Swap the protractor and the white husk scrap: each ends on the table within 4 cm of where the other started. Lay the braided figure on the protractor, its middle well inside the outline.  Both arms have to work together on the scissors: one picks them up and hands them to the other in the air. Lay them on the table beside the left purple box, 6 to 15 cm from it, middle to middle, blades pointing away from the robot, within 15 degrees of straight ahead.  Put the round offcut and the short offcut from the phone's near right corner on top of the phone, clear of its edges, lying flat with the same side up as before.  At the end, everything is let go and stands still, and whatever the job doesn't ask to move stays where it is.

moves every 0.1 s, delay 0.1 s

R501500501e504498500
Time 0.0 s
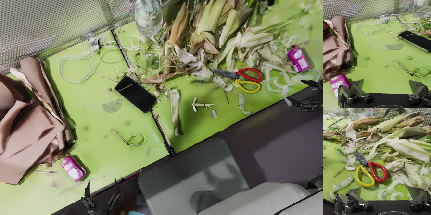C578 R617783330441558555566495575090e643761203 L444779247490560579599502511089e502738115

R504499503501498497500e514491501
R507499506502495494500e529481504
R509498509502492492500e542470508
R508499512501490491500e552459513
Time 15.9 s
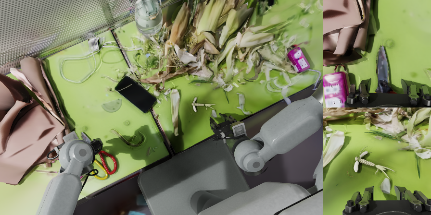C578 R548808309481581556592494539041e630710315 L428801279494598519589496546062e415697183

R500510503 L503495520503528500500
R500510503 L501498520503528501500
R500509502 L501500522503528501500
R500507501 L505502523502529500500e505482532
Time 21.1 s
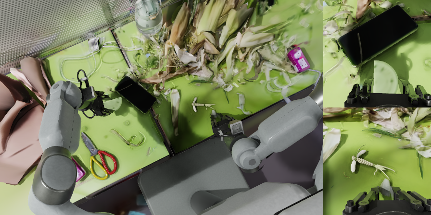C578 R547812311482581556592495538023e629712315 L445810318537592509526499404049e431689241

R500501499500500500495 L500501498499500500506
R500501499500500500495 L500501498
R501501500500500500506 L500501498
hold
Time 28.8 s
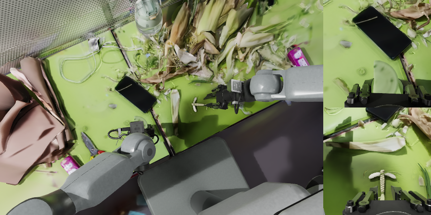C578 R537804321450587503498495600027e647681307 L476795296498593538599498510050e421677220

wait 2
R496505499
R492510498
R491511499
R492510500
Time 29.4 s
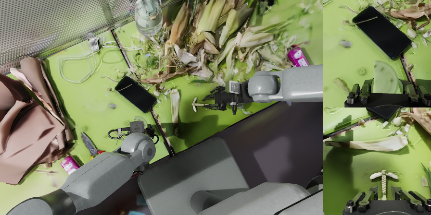C578 R535807320450587503498495600027e645682308 L476795296498593538599498510050e421677220

R494510501
R495510501
R497508501
R497506501
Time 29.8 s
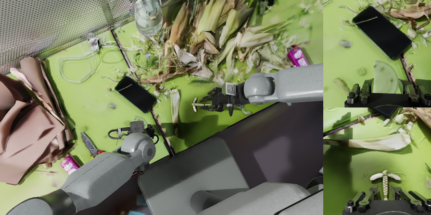C578 R534812319451587503498495600027e641684311 L476795296498593538599498510050e421677220

R497503502501501500495
R498500502501501500495
R499500500500500500490
R500500500500500500490
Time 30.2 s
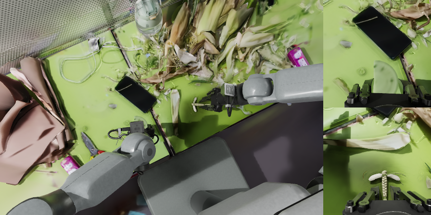C578 R533812320451587504498495600021e640685312 L476795296498593538599498510050e421677220

R499500500500500500490
R499499501500500500492
R499499501500500500493
R499499501500500500495
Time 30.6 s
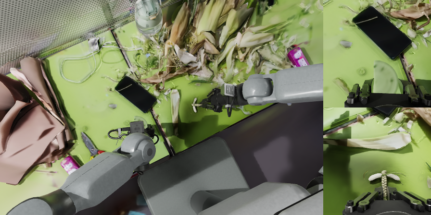C578 R533813320451587504498495600010e640685312 L476795296498593538599498510050e421677220

R500499501500500500495
R500499501500500500495
R500500500500500500495
R500500501500500500505
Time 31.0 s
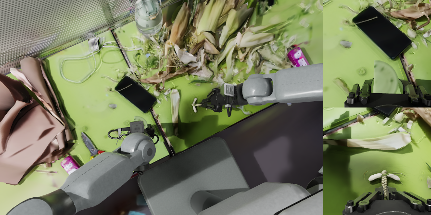C578 R533812320451587504498495600009e640685312 L476795296498593538599498510050e421677220

hold
hold
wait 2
R500489500
R500479500
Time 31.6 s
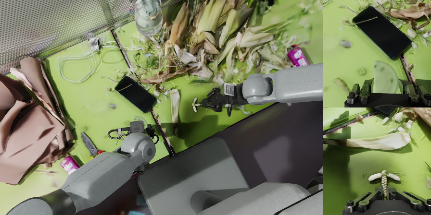C578 R533812320451587503498495600009e641684311 L476795296498593538599498510050e421677220

R506469502501503501500
R514465504501505501500
R525472507500517501500 L510500502
R533481510500528501500 L519500504
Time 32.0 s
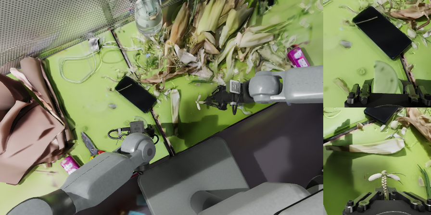C578 R538800322452587510509494599009e652682303 L477795296497593538599498511050e422677223

R541490507500532501500e543512462 L535501506500502499500
R545494506500532501500e540515460 L545501508
R547496507499532501500 L552501510e518519539
R546496507499532502500 L553501511e520524539
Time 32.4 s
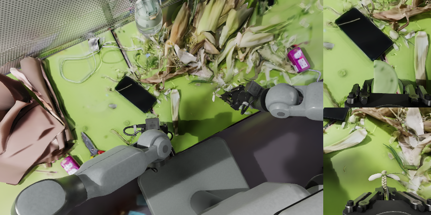C578 R554797326460587528547493588009e665686291 L491795299498593538600498510050e427679233

R546496508500532501500 L554502511500502499500
R545496507500532501500 L554500512
R541496506500529501500 L552500512
R538497505499526501500 L553500512e531528533
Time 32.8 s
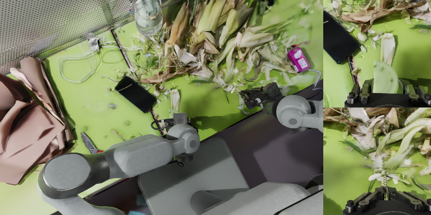C578 R573795330475587544581494558009e675694277 L513795303499593538600498508050e438686249

R527498504499518501500 L552501512500501500500e531533529
R516498504500511501500 L554502512
R507499502501506500500 L552501513500501499500
R502499500 L550500513e537525523
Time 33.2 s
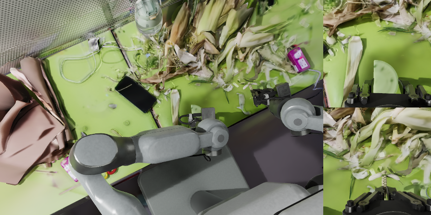C578 R583794332486586548593495537009e678698271 L537796308500593538600498505050e453697263

R500501498 L539509511e531530516
R501502498 L532518508500500500500
R501502498 L515526505
R501501498 L505530502
